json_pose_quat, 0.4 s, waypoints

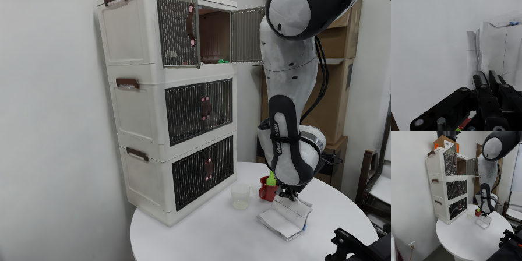R 511 -135 106, 5 -45 -89, -7 89 -45, 9. Camera 1 491 596, 86 -42 -29, -45 -89 -6
{"arm": {"position": [0.511, -0.135, 0.106], "rotation": [0.017, -0.042, 0.972, -0.231], "gripper": 0.009}}

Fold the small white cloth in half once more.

{"arm": {"position": [0.493, -0.088, 0.100], "rotation": [0.017, -0.034, 0.906, -0.421], "gripper": 0.000}}
